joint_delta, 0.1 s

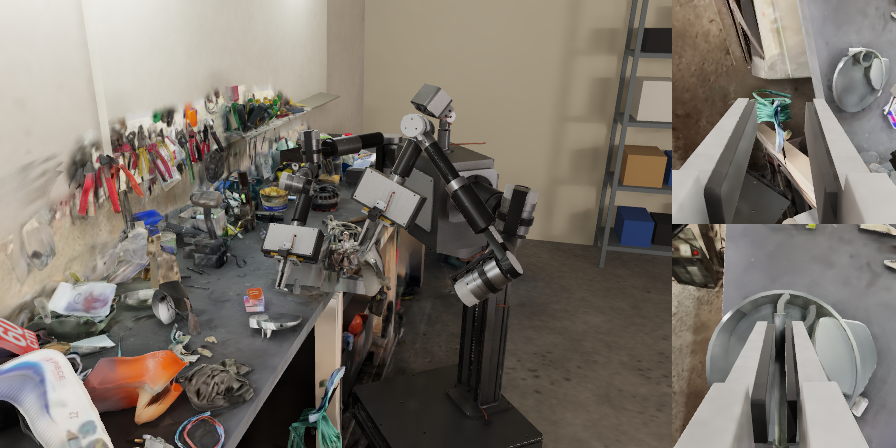R joints 1 111 9 -44 72 54 18, 606 246 123, 45 54 -71, 77 -64 -1, 4. L joints -11 43 -40 -100 93 -117 87, 444 428 286, 43 -7 -90, 60 -72 34, 18. Camera 948 1616 805, -32 -88 -34, -94 34 0

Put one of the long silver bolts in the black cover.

R498501498500498499502496 L503500500498500503497499
